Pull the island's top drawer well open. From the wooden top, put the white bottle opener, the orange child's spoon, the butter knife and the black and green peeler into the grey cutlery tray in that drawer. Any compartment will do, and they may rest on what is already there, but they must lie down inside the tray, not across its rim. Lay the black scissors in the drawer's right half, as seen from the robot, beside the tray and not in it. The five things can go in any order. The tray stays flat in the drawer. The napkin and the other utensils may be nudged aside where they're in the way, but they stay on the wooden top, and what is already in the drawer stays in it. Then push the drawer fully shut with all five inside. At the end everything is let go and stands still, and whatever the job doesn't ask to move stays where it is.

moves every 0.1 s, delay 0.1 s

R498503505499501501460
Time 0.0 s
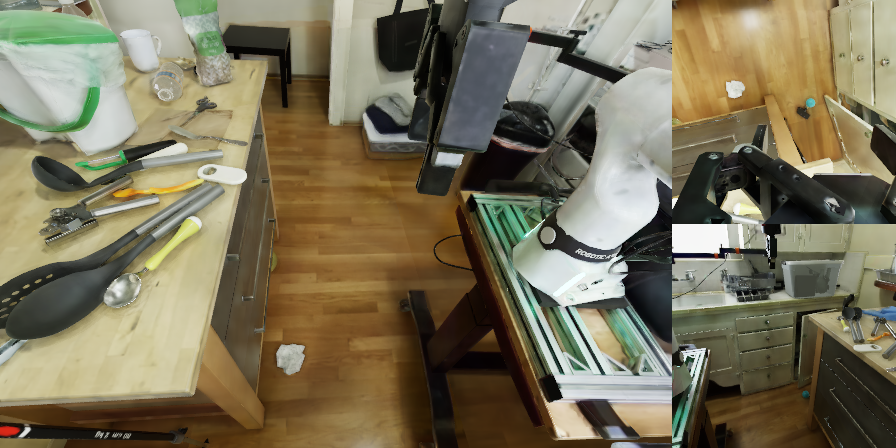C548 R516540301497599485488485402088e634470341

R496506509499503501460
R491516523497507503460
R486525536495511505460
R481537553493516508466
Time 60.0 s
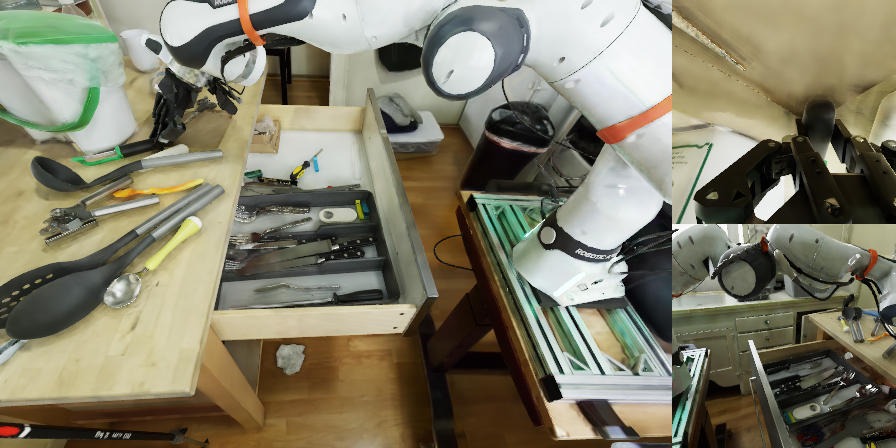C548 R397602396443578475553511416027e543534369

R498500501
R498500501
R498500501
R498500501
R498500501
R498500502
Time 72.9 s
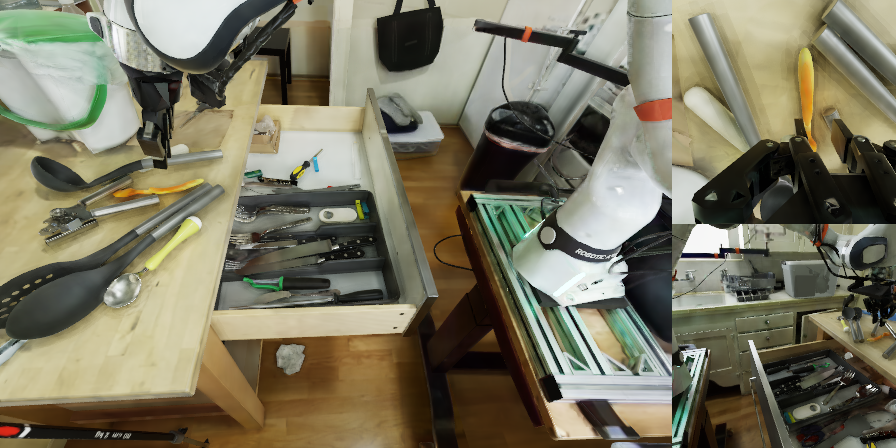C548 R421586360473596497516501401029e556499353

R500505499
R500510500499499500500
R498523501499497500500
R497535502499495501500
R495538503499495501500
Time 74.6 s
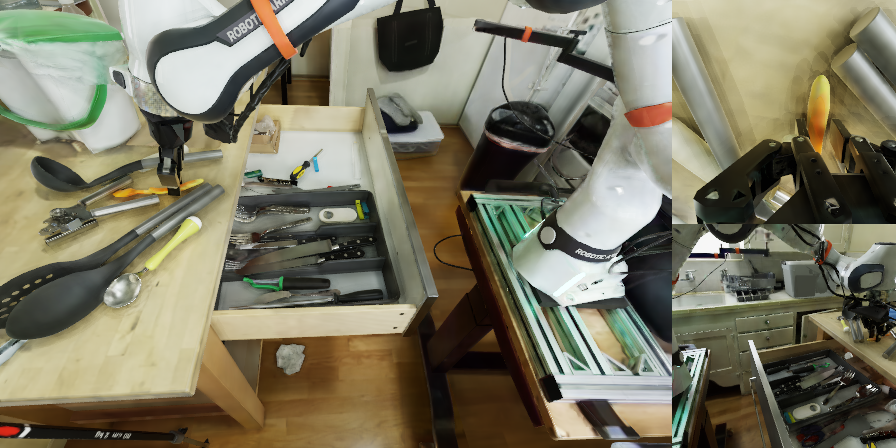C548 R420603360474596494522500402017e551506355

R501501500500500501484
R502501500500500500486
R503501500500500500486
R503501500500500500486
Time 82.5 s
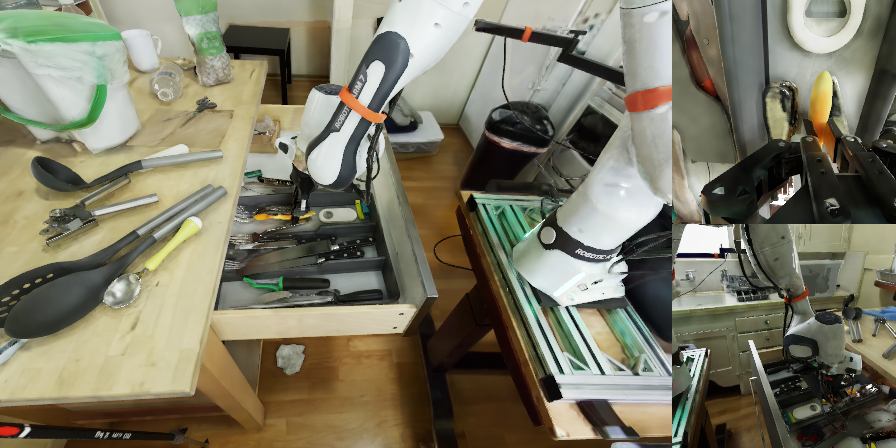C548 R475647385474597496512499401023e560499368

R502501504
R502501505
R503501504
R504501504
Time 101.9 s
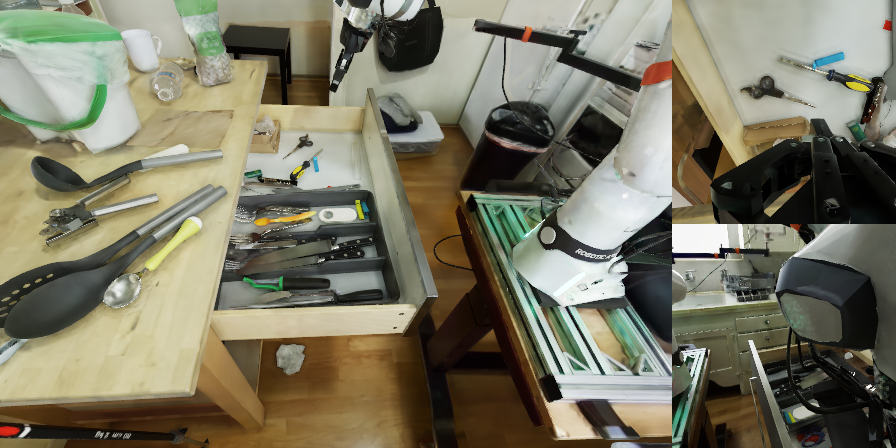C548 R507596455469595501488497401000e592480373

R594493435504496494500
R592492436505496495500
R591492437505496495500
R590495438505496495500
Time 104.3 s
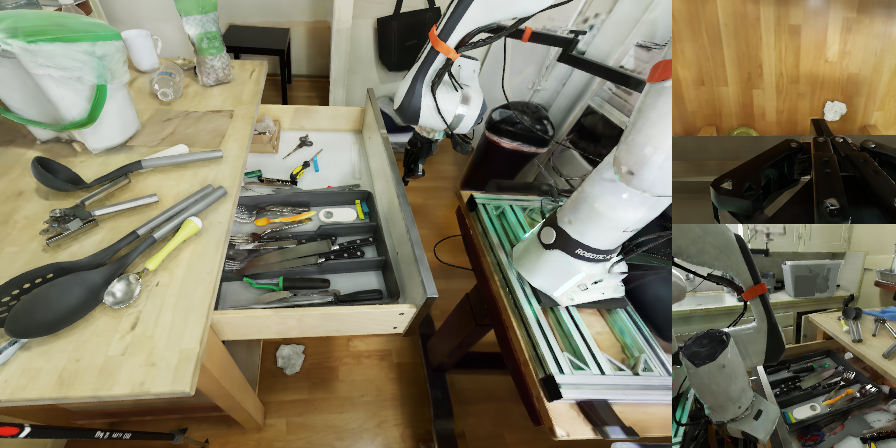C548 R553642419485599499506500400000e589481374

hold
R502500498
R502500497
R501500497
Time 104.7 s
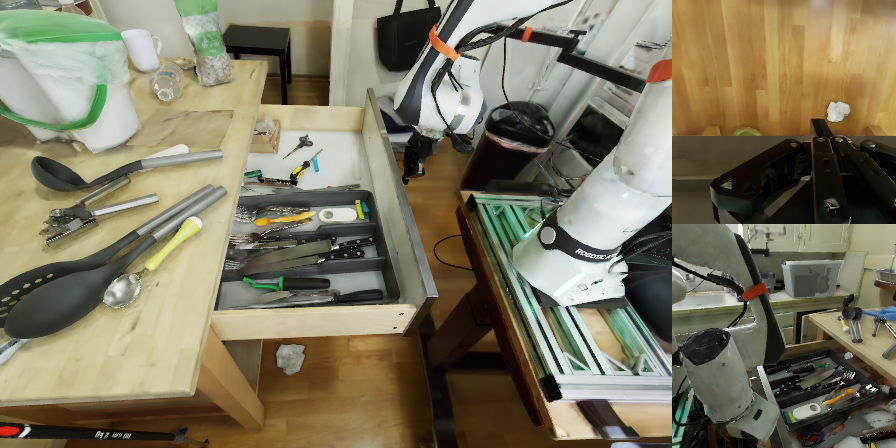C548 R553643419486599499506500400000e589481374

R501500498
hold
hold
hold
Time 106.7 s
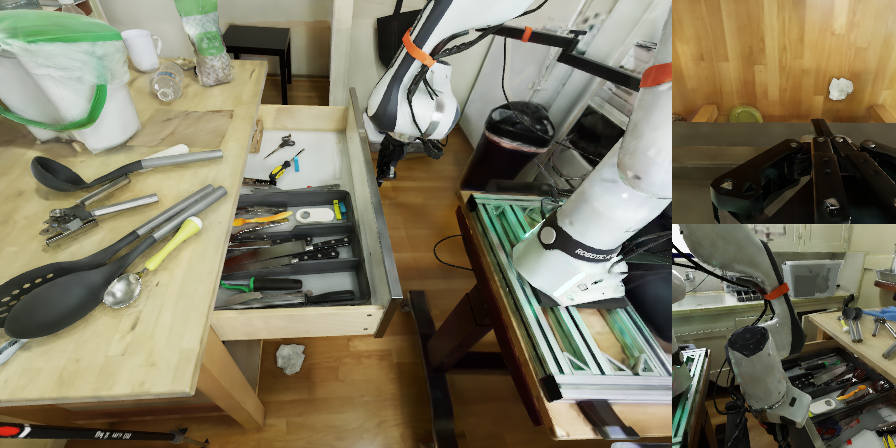C548 R528643416478598499507501400000e581486376

R417506498498501511500
R419506498498502511500
R420506498498503510500
R421507498498503510500
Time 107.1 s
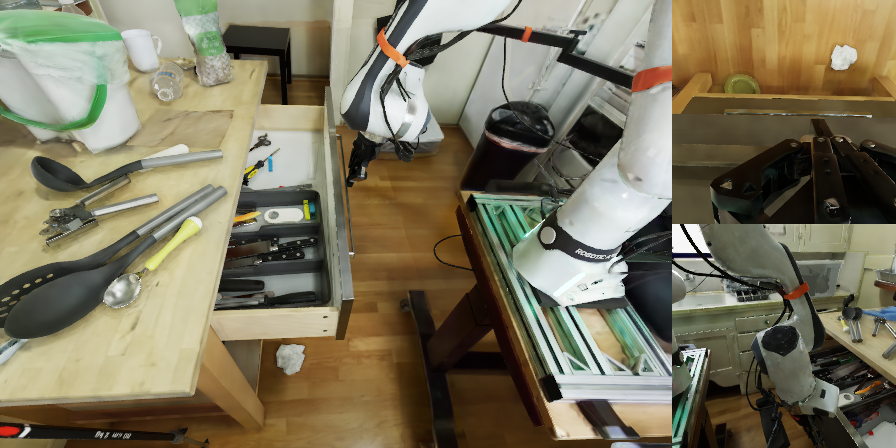C548 R507643414469595498508501400000e576491379

R423506498498502510500
R424506498498502510500
R427505499498502509500
R430505499498502509500
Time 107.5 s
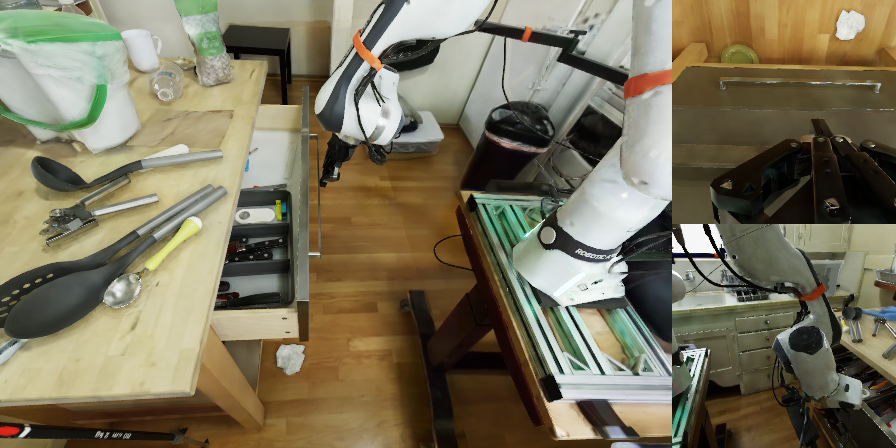C548 R488643413462593498508501400000e570497380

R435504499498502507500
R439504499499502506500
R445504500499502504500
R449504500
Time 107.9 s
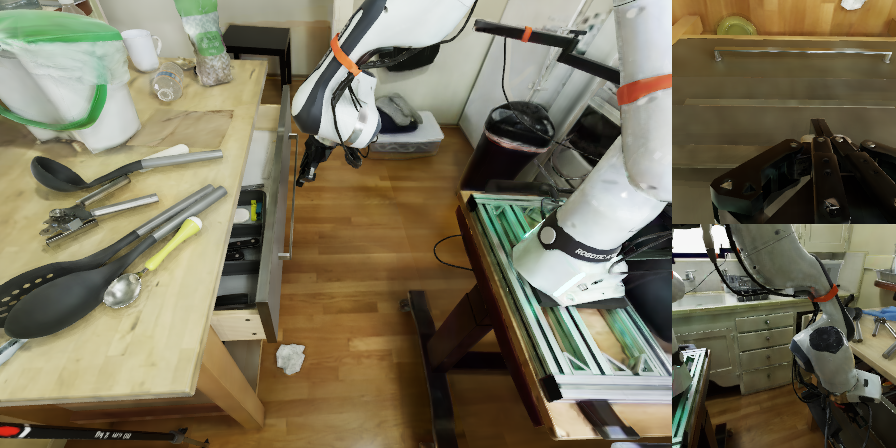C548 R472643412457590498506501400000e564502379

R454504500
R457504500
R461504500497499500500
R464504500497499500500
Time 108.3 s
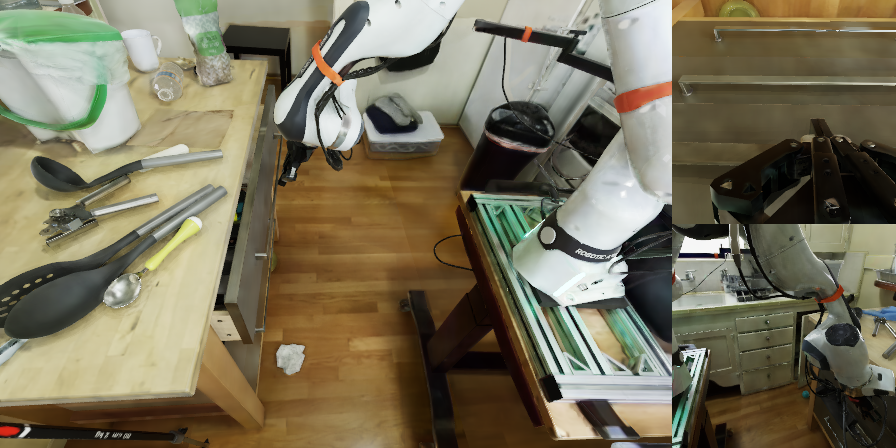C548 R461642412456590500505503400000e559506375

R468504500497499500500
R472504500497500500500
R476504500497500500500
R479505499497499500500
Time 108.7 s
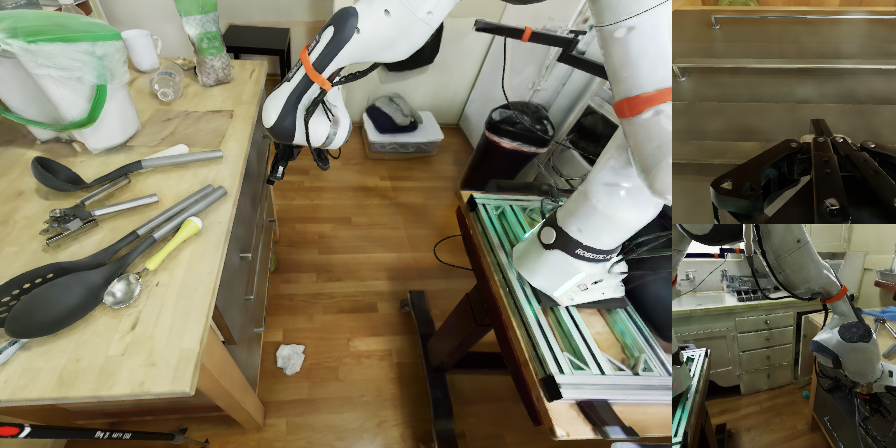C548 R453641412456590500505503400000e555509372

R482505499497499500500
R484505499497499500500
R485505499497499500500
R485505499497499500500
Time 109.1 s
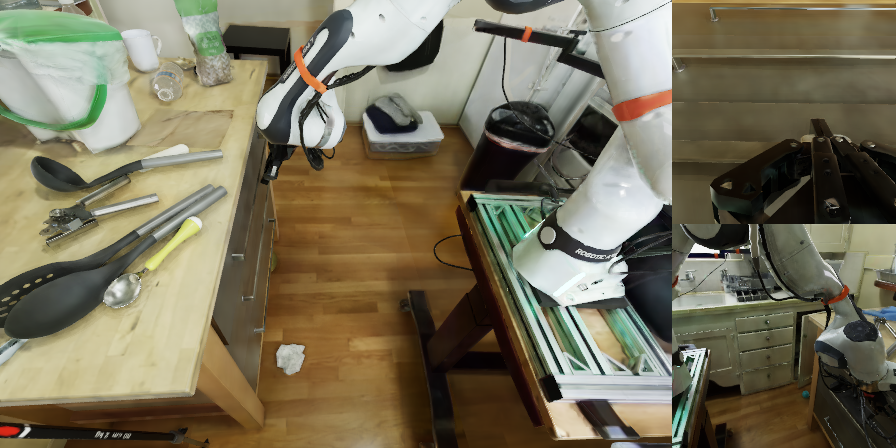C548 R451641411456590500505502400000e554510372

R486505499497499500500
R486505499
R488505499
R490505500
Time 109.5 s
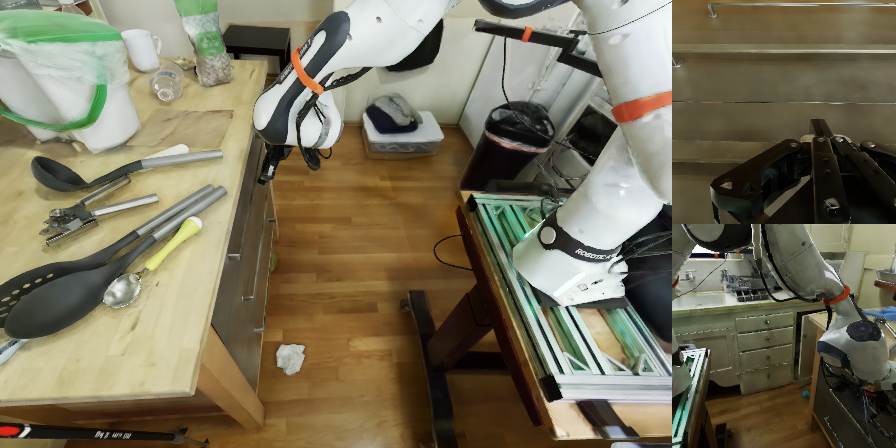C548 R449641411456590500505502400000e553511371

R492505500
R492505499
R493504499
R493504499
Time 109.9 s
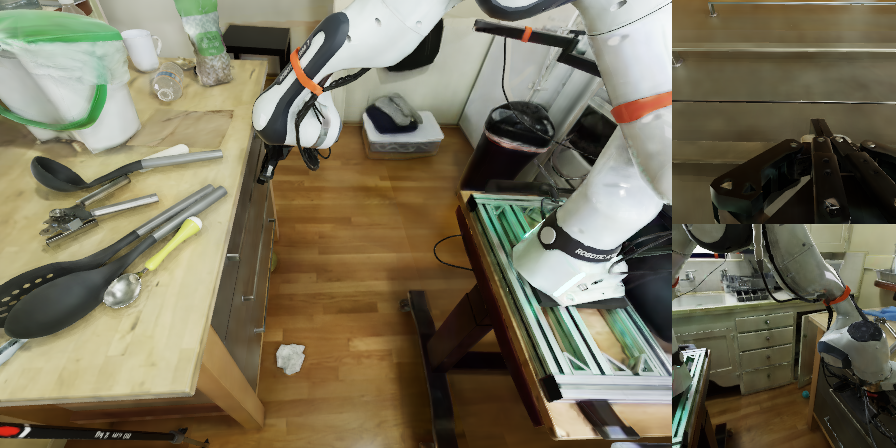C548 R448641411456590499505502400000e553512371

R493504499
R494503499
R494501499
R495499499
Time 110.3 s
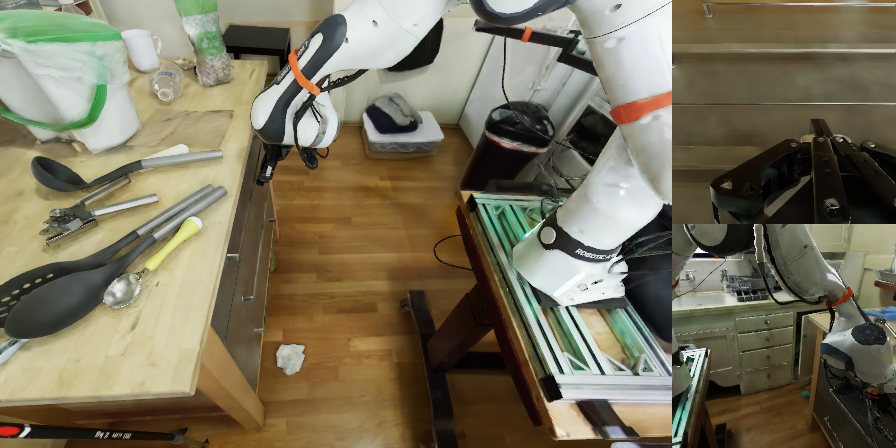C548 R448643412456590497506500400000e552513372

R496497499
R497496499
R497496498
R497496499
R497496499
R497496498
R497496498
R497496498
R502494499
R507493499
R521487500
R536481501
R552464502500500500540
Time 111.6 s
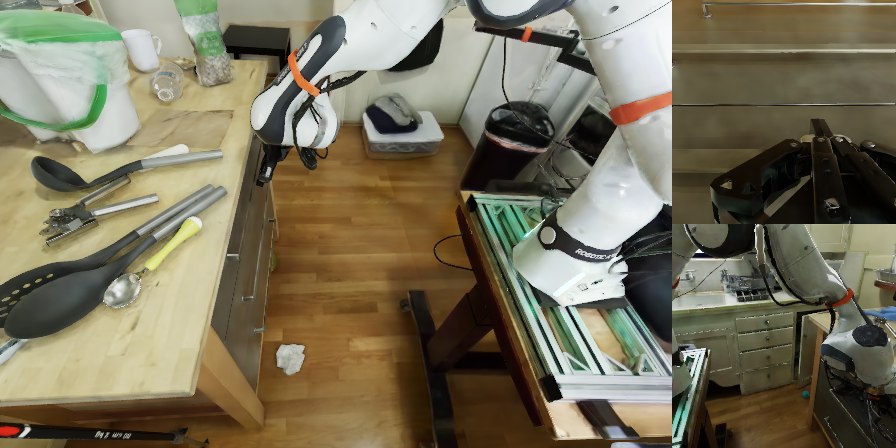C548 R448642412456590497506499400000e554511372

R566449503501500500540
R569444500501500499540
R568445496501500499540
R560458491500499498540
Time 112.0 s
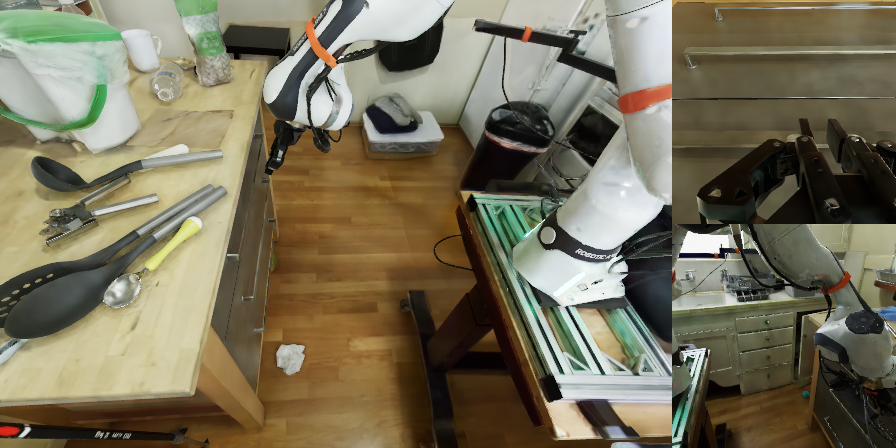C548 R457628416454589498505501400030e561501373

R552472488499499498540
R542487487499499497540
R534497489499499498540
R529503491499499498533
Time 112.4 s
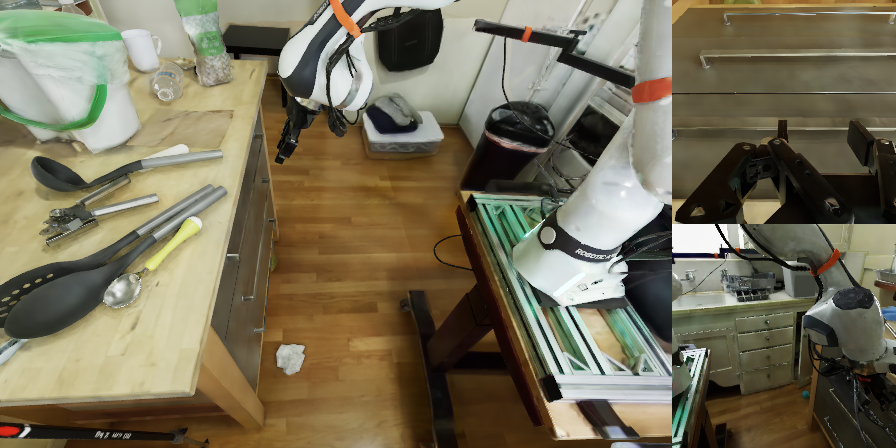C548 R464620415454589499505501400065e568492370

R525504492499499498524
R524503494499499498515
R523502495499499498506
R521502495
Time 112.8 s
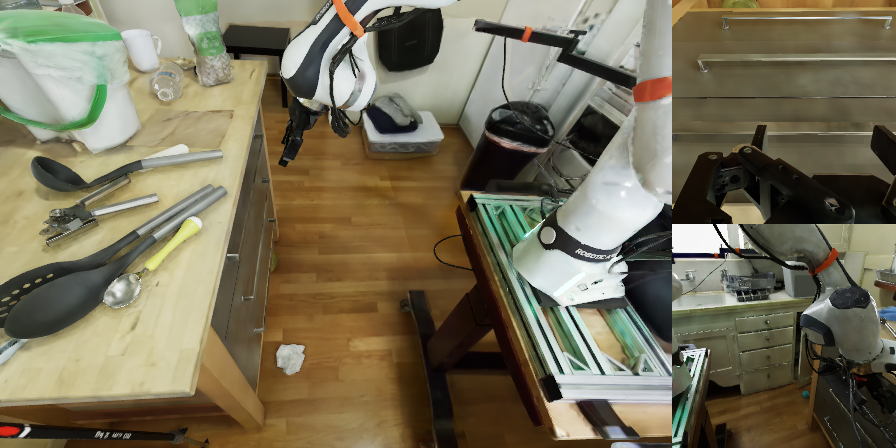C548 R466621414455589498505501400089e569491370

R517502495
R511502495
R505502496
R501502498
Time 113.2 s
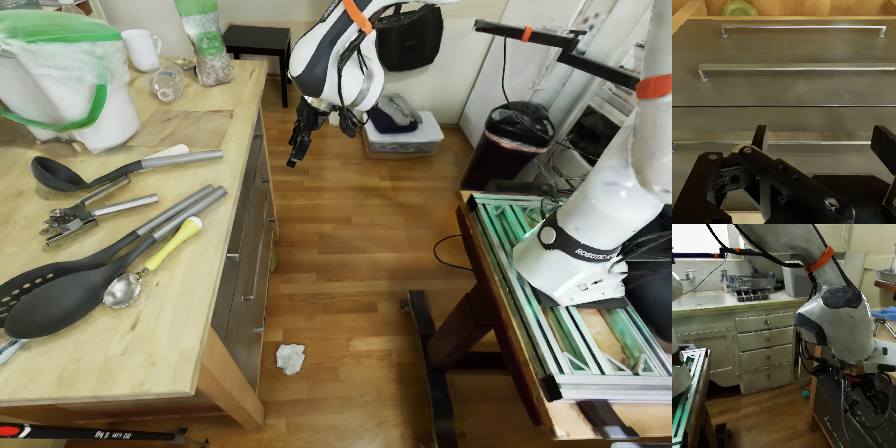C548 R471621413456590498506500400089e571490369

R499501500
R498501501
R498501501
R498501501
R498501501
R497501502
R497501502
R497501502
R497501502
R498501502
R498501502
R498502501
R499502501
R499502501
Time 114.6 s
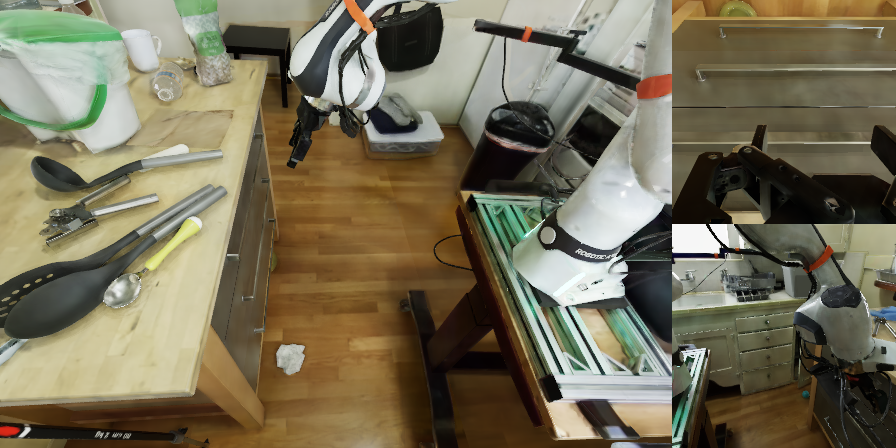C548 R470621413456590497506500400089e571489369

R500502501
hold
hold
hold
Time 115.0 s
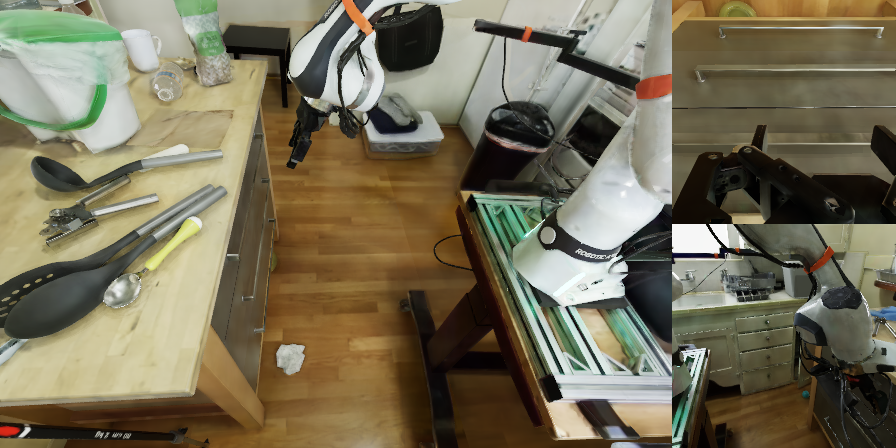C548 R470621413456590497506499400089e571490369

hold
hold
hold
hold
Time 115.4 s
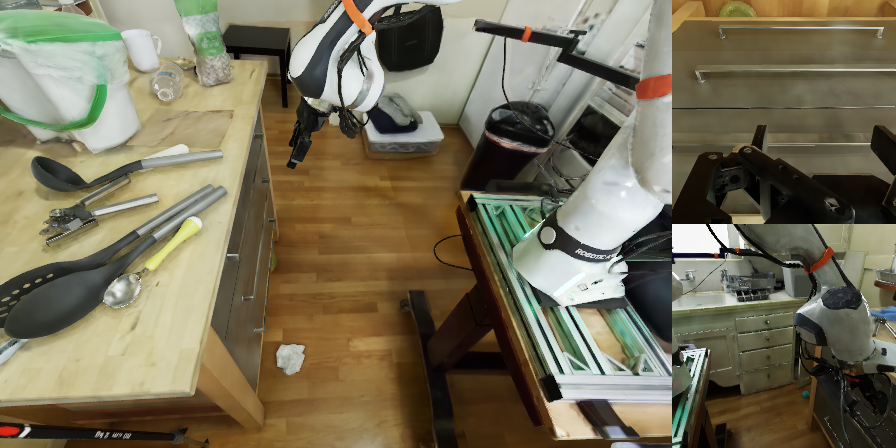C548 R470621413456590497506499400089e571490369

done
